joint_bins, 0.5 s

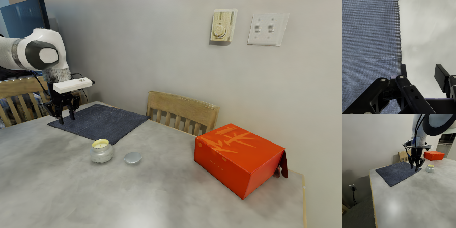R joints 20 41 7 -92 -5 132 -70, 622 297 90, -2 0 -100, -99 -12 2, 44. Camera 339 -434 419, 75 51 -41, 57 -82 2

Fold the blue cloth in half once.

128 133 128 134 128 127 126 126
